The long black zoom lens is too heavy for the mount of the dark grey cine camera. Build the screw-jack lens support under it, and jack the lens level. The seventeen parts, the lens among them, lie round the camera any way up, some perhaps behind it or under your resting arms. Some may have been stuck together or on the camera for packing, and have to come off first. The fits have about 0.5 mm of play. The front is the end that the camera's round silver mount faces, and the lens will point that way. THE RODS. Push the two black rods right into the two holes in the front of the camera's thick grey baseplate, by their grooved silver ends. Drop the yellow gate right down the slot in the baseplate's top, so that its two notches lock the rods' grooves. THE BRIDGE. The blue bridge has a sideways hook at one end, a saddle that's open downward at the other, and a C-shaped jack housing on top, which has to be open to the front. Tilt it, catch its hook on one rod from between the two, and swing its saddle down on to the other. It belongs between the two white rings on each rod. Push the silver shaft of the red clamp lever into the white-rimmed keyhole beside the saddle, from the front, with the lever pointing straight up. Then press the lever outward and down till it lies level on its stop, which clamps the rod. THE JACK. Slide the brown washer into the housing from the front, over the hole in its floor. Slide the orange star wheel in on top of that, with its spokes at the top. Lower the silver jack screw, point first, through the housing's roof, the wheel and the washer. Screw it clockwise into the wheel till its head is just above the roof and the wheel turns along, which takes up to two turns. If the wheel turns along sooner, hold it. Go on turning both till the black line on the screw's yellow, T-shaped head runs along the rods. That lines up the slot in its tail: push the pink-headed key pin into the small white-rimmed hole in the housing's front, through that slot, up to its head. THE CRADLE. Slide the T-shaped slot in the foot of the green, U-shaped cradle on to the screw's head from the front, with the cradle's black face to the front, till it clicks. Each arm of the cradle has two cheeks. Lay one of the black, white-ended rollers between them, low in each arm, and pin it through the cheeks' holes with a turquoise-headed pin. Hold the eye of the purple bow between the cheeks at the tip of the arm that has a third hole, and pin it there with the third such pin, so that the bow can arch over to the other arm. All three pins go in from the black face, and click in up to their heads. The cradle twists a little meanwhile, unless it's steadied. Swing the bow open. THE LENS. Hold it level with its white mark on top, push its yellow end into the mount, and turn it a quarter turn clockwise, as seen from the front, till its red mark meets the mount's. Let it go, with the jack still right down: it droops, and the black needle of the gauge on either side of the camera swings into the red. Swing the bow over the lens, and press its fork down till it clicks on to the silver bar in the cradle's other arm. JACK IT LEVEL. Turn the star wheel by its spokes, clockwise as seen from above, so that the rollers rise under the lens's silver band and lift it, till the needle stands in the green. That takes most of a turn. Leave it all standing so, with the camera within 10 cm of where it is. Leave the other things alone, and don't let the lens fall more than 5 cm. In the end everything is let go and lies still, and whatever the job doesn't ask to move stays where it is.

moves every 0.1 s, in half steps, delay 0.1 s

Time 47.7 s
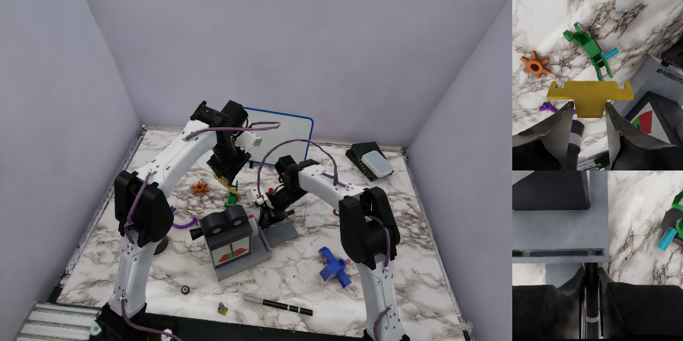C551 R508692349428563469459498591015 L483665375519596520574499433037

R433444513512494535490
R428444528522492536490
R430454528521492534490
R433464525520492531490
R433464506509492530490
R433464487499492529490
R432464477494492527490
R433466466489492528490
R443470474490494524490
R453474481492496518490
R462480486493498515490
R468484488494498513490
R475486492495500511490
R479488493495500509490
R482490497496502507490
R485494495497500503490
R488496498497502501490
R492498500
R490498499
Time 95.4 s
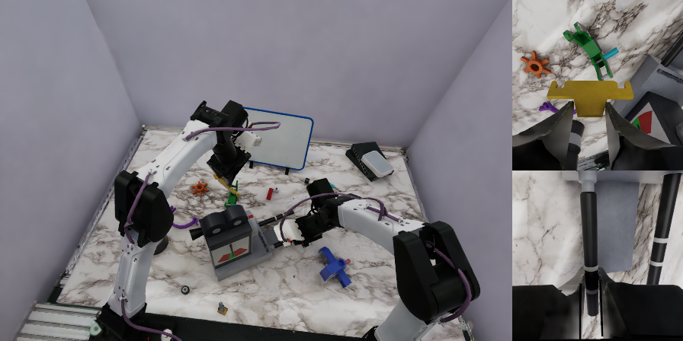C551 R536696340447584501461474588015 L483665375519596520574499433037

R472498483495496509490
R468496482495496511490
R463496478494494513490
R457494476493494515490
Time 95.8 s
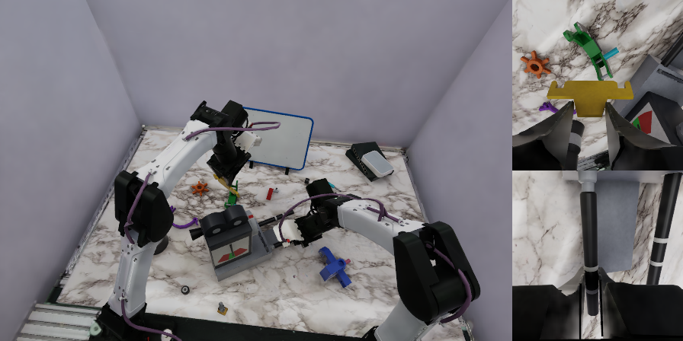C551 R536696340447585502461474588015 L483665375519596520574499433037

R455494476491492514490
R457494476491492514490
R457494476491492516490
R457494476491492516490
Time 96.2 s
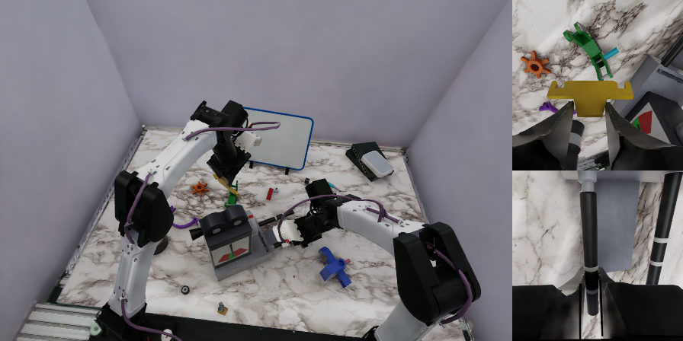C551 R537696340448585502461473588015 L483665375519596520574499433037

R457494476491492516490
R457494476491492516490
R457494476491492516490
R457494476491492516490
R457494476491492516490
R452484479494492519490
R448476484495490522490
R445468487499490525490
R440460492502490528490
R437450495503488530490
R434442498506488533490
R434442498506488533490
R434444498504488533490
R434444498504488533490
R437444499504490533490
R437444499504490533490
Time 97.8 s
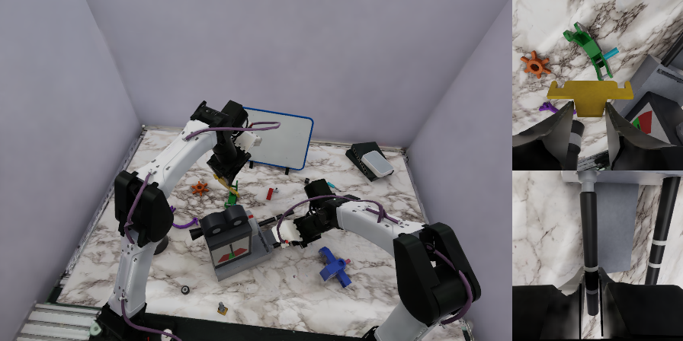C551 R536696340448585503460473588015 L483665375519596520574499433037

R437444499504490533490
R439446500504490533490
R447452502503492530490
R447452502503490530490
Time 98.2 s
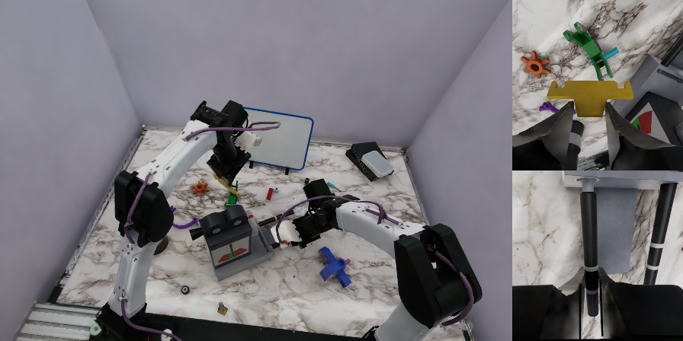C551 R535695339448585502460473587015 L483665375519596520574499433037

R447454502503490530490
R448446513509490530490
R449438522516490530490
R450432533520492529490
R449424541525492529490
R451418550531492529490
R452410560535492528490
R450410558535492528490
R450410558535492528490
R450412558535492528490
R450410558535492530490
R450410558535492530490
R450412558535492530490
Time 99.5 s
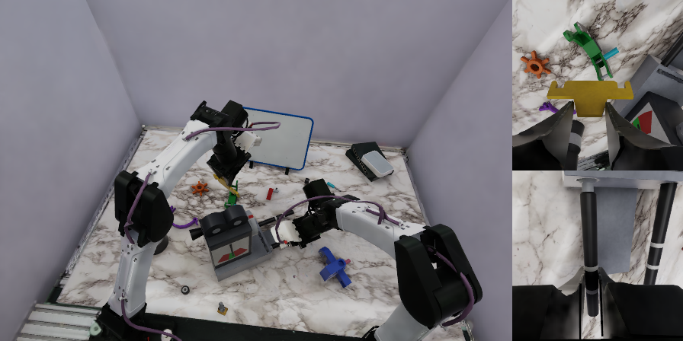C551 R535695339448585503460473587015 L483665375519596520574499433037

R453416557533492529490
R455424557531492527490
R457436558528492525490
R457442558528494525490
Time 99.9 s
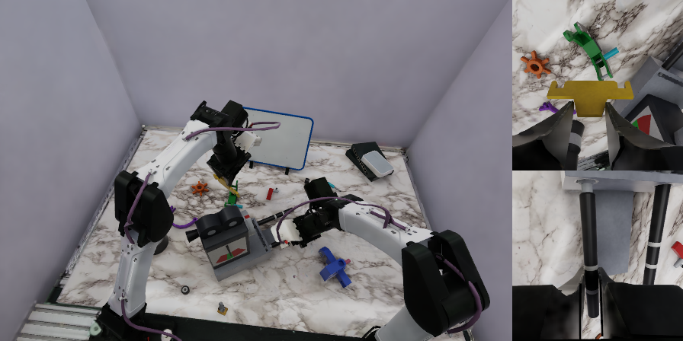C551 R534691339447585505460470586015 L483665375519596520574499433037

R457442558528494525490
R457444556526494525490
R457444556526494525490
R461448544522494524490
R463450530518496522490
R467454519512496521490
R469458505509496519490
R473466494505498518490
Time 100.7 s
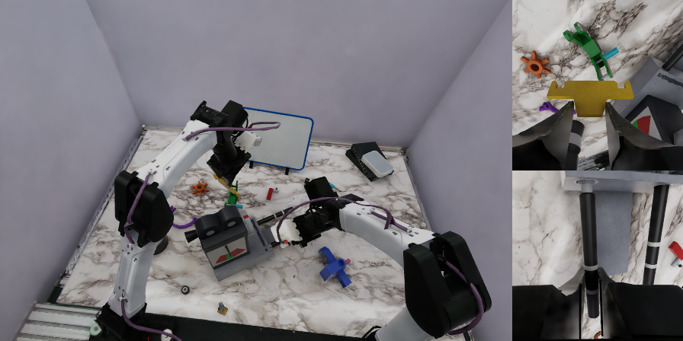C551 R534689339447584506459468586015 L483665375519596520574499433037

R478474483498500518490
R482484471497506518490
R485494462493510517490
R488502452491516516490
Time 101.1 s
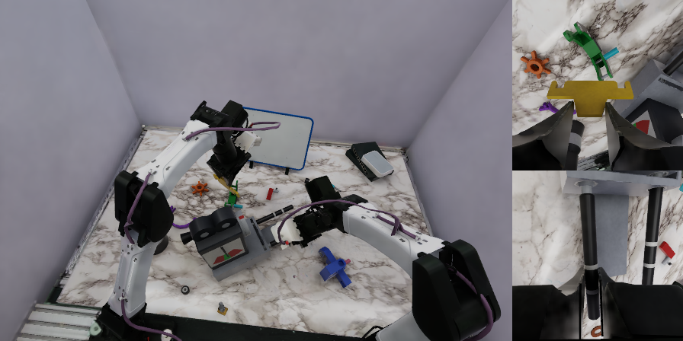C551 R533686337445583508461465585015 L483665375519596520574499433037

R488506452493518515490
R489508455496522513490
R490510459496522511490
R490510478497518510490
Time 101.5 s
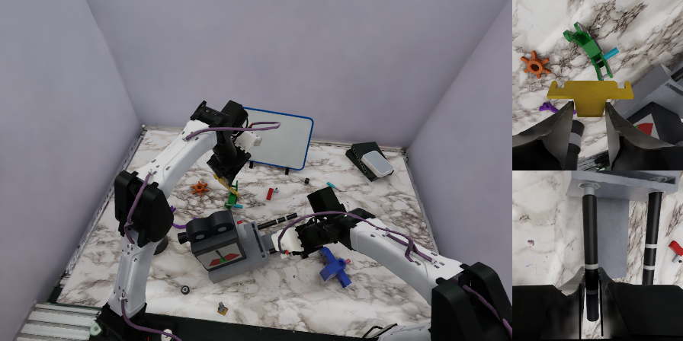C551 R533685328443582511469466589015 L483665375519596520574499433037

R492512485497518510490
R493514489500518508490
R493514489501518509490
R493512496502514507490
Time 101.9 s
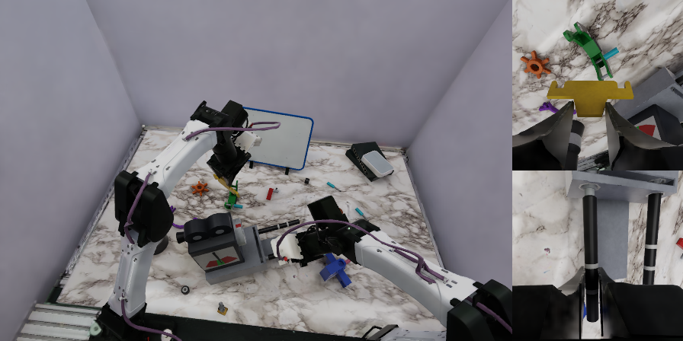C551 R532685324443581514475467591015 L483665375519596520574499433037

R494510500503514505490
R495512503503514505490
R495512503505514506490
R496512501505516506490
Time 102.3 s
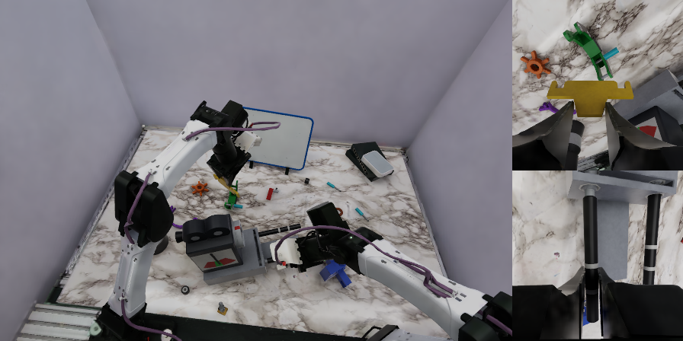C551 R532685321442580516479467592015 L483665375519596520574499433037

R496512505505514504490
R498512512505512504490
R498512518505510504490
R499514523506508502490
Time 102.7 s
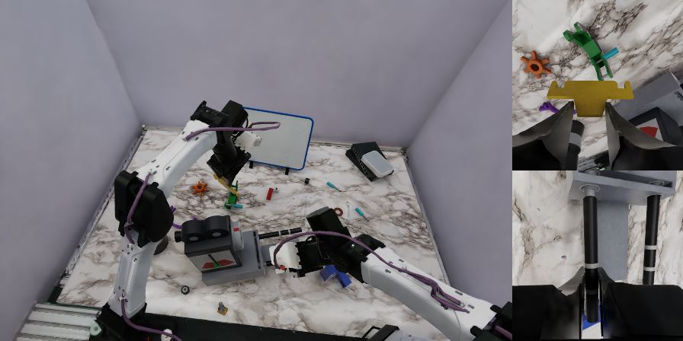C551 R531684318442580517482467593015 L483665375519596520574499433037

R501514523506508502490
R501514523506508502490
R499512523506506502490
R499506525506506502490
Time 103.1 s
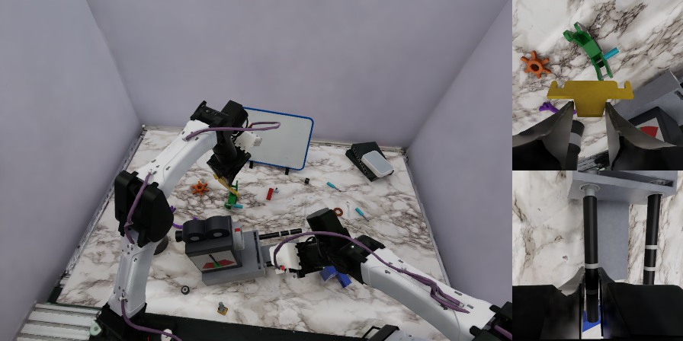C551 R531686318442580517483467593015 L483665375519596520574499433037

R497502524506504502490
R497500524506504502490
R495500522508502502490
R493496521508502502490
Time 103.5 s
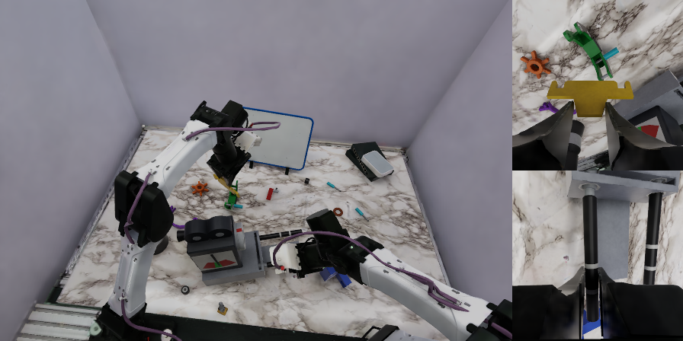C551 R532687318443581517484469594015 L483665375519596520574499433037

R492490520510500503490
R492486520509500505490
R490484520511500505490
R490484518511498505490
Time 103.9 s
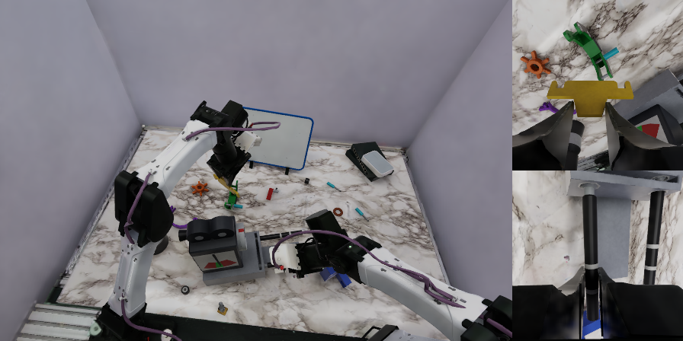C551 R532688318444581517484470594015 L483665375519596520574499433037

R490484518511498505490
R486486523511500505490
R485488527513500506490
R482488532515500507490
R478490535516502509490
R475490540516502509490
R474486544519502512490
R471484545519502512490
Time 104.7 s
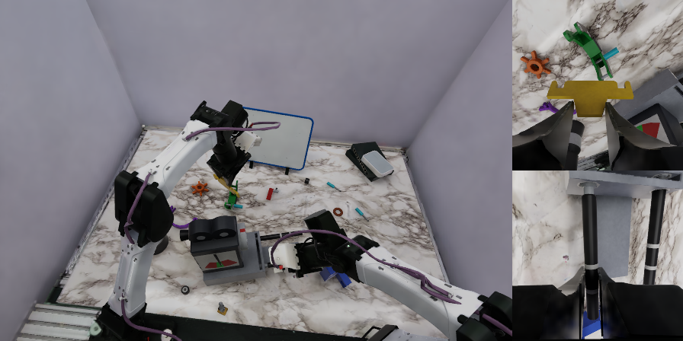C551 R533690319445582517484471594015 L483665375519596520574499433037

R468480549522502515490
R472484542519502512490
R474486536517502512490
R478490531515502511490
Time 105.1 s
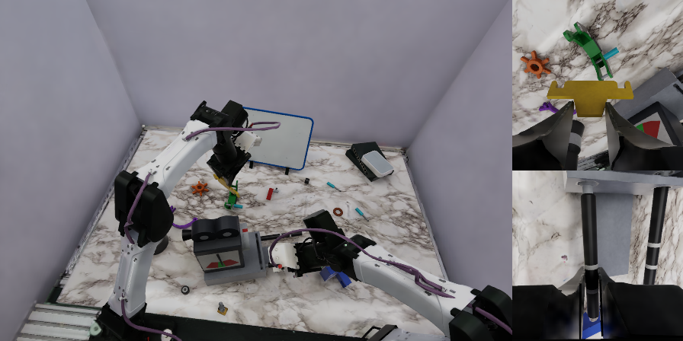C551 R533692320447583517485471595015 L483665375519596520574499433037

R481492526512502510490
R483496522510502507490
R486498519508502507490
R487498515508502507490
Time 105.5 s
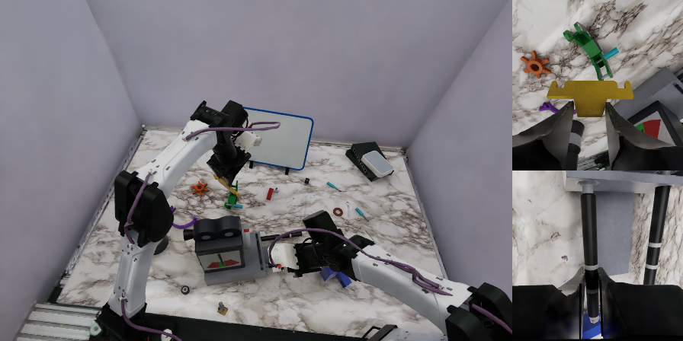C551 R533693320447583516485472595015 L483665375519596520574499433037

R490500512506502506490
R491504508505502504490
R494506505503502503490
R494506506
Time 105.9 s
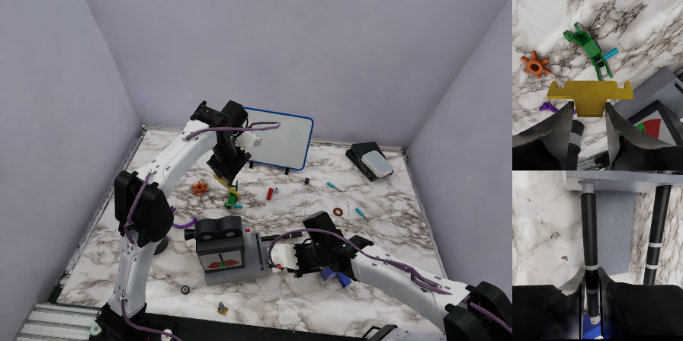C551 R533693320447583517485472595015 L483665375519596520574499433037

R494504506
R494502506
R492500506
R492500506
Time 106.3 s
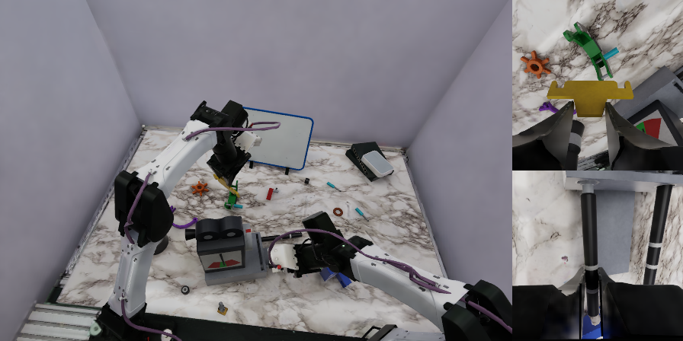C551 R533694320448584517485472595015 L483665375519596520574499433037

R492500506
R492500506
R492498506
R492498506
R494498506
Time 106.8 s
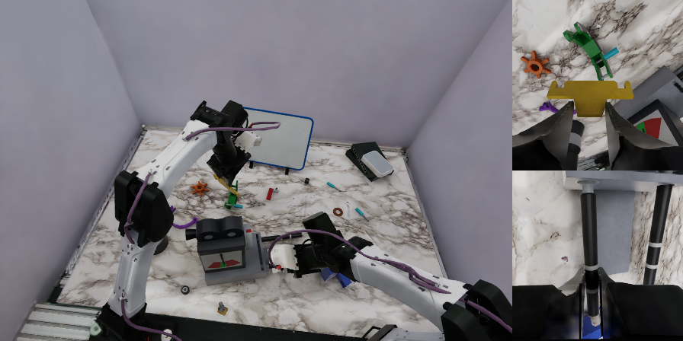C551 R534694320448584517486472595015 L483665375519596520574499433037

R484496505
R476494503503500505490
R468494502502498507490
R460492502503498509490
R460492502501496511490
R456490501500496513490
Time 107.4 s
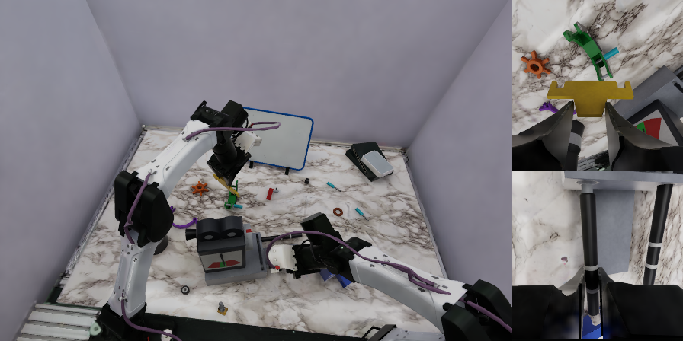C551 R533694320450584519487471595015 L483665375519596520574499433037

R452490500500494515490
R450490499500492515490
R450490499500492515490
R453492496497492516490
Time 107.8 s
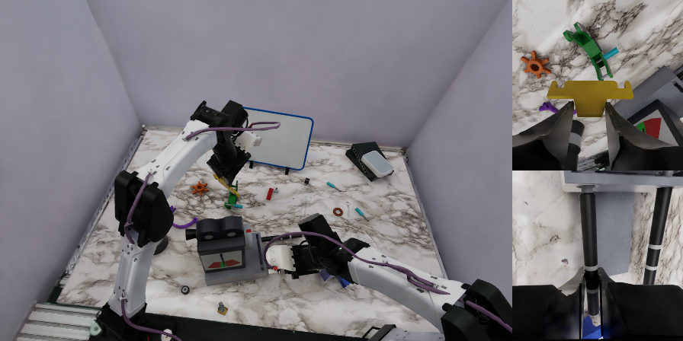C551 R532694319450584519487470595015 L483665375519596520574499433037

R458494495495492515490
R461494492495492515490
R463498491494492513490
R464498489493490515490
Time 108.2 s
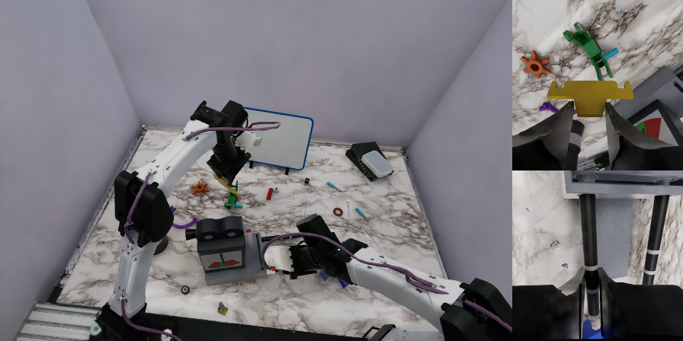C551 R531694319449584519487470595015 L483665375519596520574499433037

R464498489493490515490
R464498489494490513490
R464498489494490513490
R464498489494490513490
R464498489494492513490
R464498489494492513490
R466498489494492513490
R466498489494490513490
R466498489494490513490
R471504480488492511490
R477512472485492508490
R484518464480492504490
R489526455477492501490
R488524457476492503490
R495530450473494500490
R497534442471494497490
R500538439468494496490
R500538439470494497490
R503540436468494496490
R507544431464494493490
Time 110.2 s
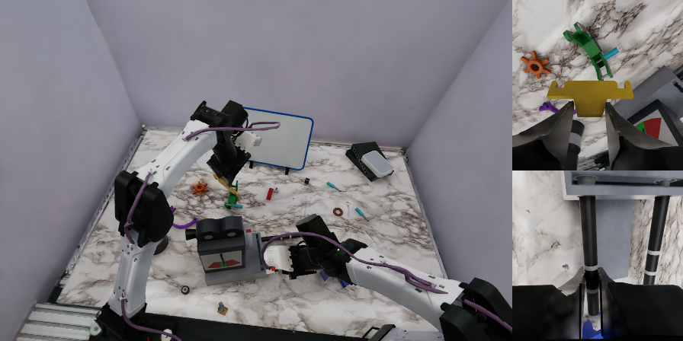C551 R531694319449584519487471595015 L483665375519596520574499433037

R510546428463494492490
R513550424461494492490
R513548424463494491490
R523548426462494486490
R523548427464494489490
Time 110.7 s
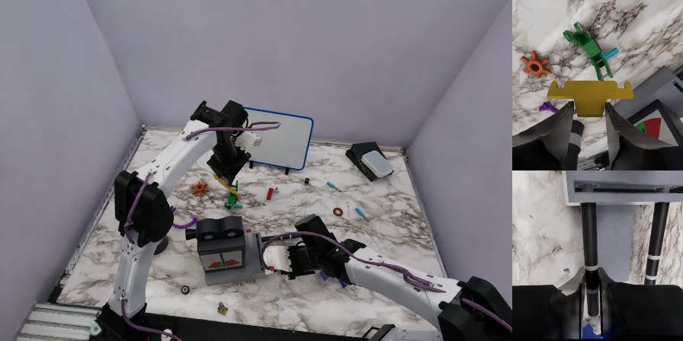C551 R529694319447583518487471595015 L483665375519596520574499433036

R523548427464494489490
R523548427464494487490
R523548426462494486490
R523548427464494487490
R523548427464494489490
R523548427464494489490
R517546426463494491490
R511544424463492492490
R509544423463492492490
R506542422461490496490
R500538420461488498490
R498538420461488498490
R498538420461488498490
R498538420461488498490
R497538422461488498490
R498538420461488498490
R498538420461488498490
R497538422461488498490
R497538422461488498490
R498538420461488498490
R498532434468490501490
R496524446475492500490
R494518460480492502490
R492510472487494502490
R490504484494496505490
R488498498501496504490
R489498496501496504526
R489498496499498504526
R491500495499498504523
R512518481490500493500
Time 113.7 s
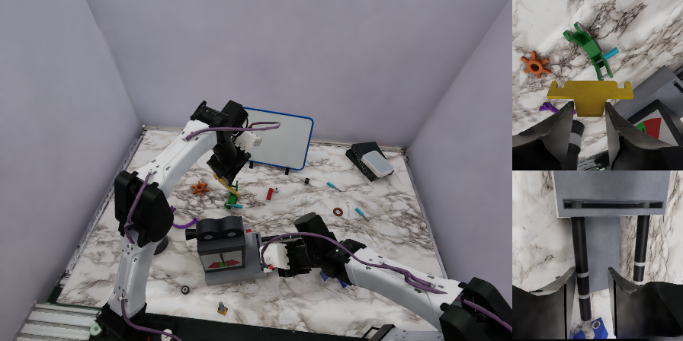C551 R525691321441578521488466593040 L483665375519596520574499433036

R521522481488500490500
R522524482489500488500
R522524482489502488500
R536508478490502486500
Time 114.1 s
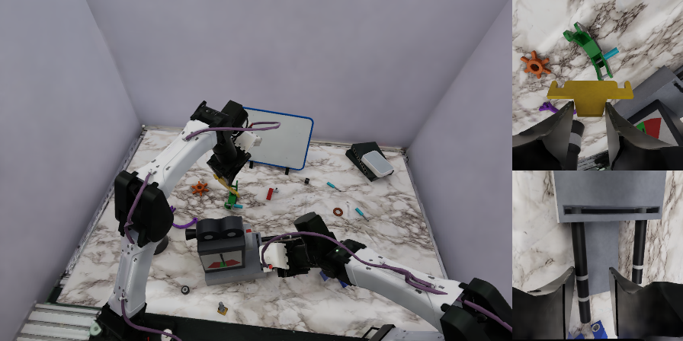C551 R525691321440578520488466593041 L483665375519596520574499433036

R548492475488504484500
R563466474488506484500
R575448473488508484500
R574476465483508482500
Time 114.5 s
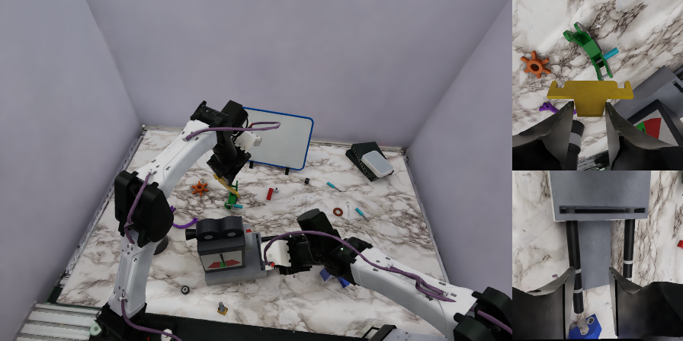C551 R526680324438574527490459591041 L483665375519596520574499433036

R580510460467514477500
R581536462455522476500
R586540487448534478500
R586538506448542484500
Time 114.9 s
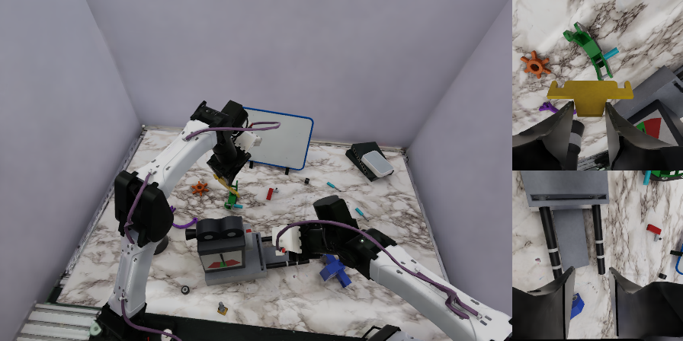C551 R532671330441573534499457590041 L483665375519596520574499433036

R587548510443548486500
R586554506442552490500
R585554502442552492500
R585550502443552495500
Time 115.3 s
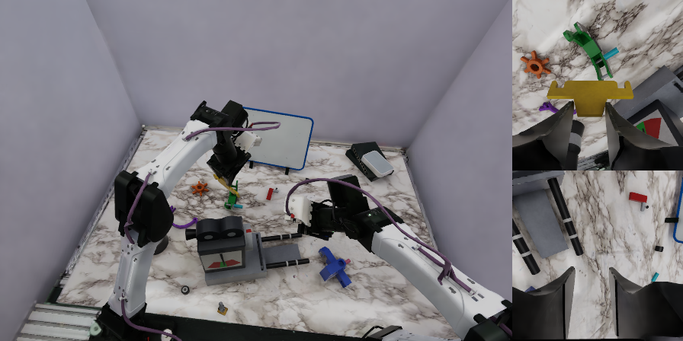C551 R542669342448575541520464591041 L483665375519596520574499433036

R567554481447540494500
R570556478449540495500
R572558477447542496500
R563558472449536496500
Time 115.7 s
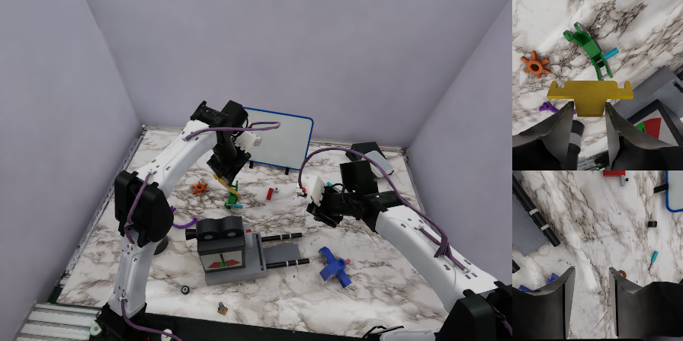C551 R549667350453576545538471588041 L483665375519596520574499433036

R576556480451540497500
R579558476448542498500
R566560468450536499500
R568560469450538499500 L526492485502510501490
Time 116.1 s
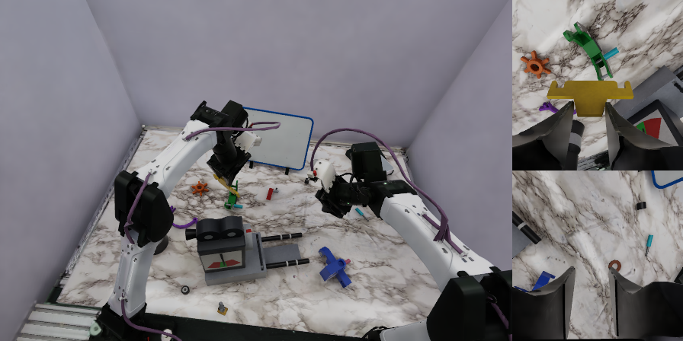C551 R559666358459576550554476581041 L483665375519596520574499433036

R564564462449536501500 L549486469504520499490
R570560465449538501500 L570480457506528500490
R575560469451542503500 L581472448508534500490
R580562466451542503500 L579466449511534499490
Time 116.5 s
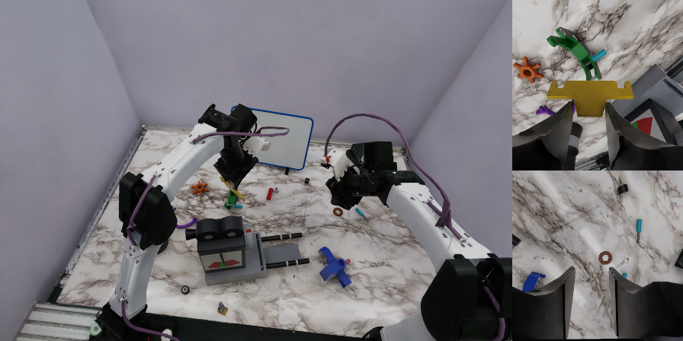C551 R567665363463577552566482573041 L492665369521596518567500425036

R575562463450542505500 L569460454511532499490
R578564464450542507504 L563464453511532499490
R581564462450544507500 L561468446510534501490
R572566458451540508500 L550478449507530504490
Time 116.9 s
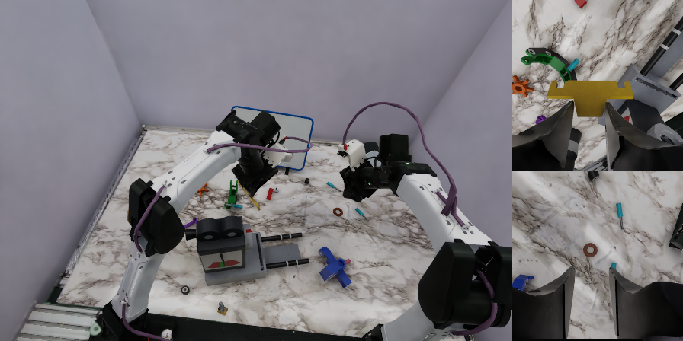C551 R579665368470578555578487561044 L504662361525595518553502415036

R545566445452530506500 L542484440505532506490
R520566435455518505500 L537488436502532507490
R504564432456512505500 L525494447502526507490
R503562432457510503500 L513504437499526510490
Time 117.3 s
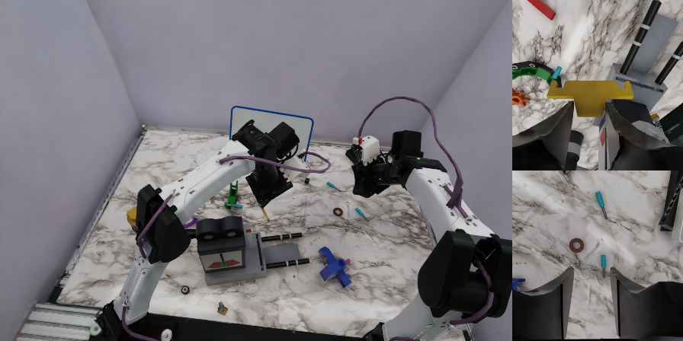C551 R585666370474579556584490553044 L512661352525596514539503408036

R500562433459508504500 L506514427496528513490
R500562433460508502500 L498514434496524513490
R501558435461506503500 L494516431496524513490
R500550441466504502500 L487518433496522513490
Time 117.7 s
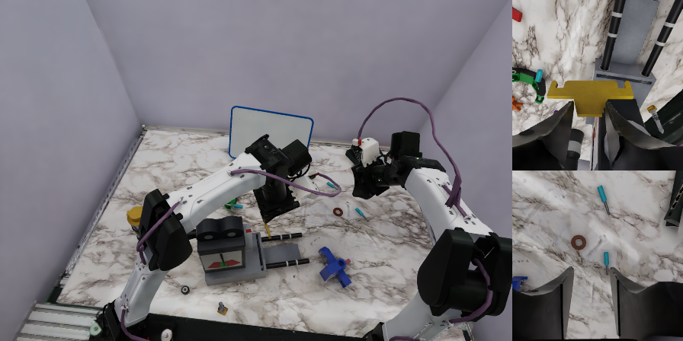C551 R585669368475582552585494552044 L514666342520598507527502404036

R495538448472502502500 L482520438496520513490
R495526456479500502500 L486518450497516510490
R494518467484500503500 L490516463500512506490
R496512478491500503500 L491514474501510504490
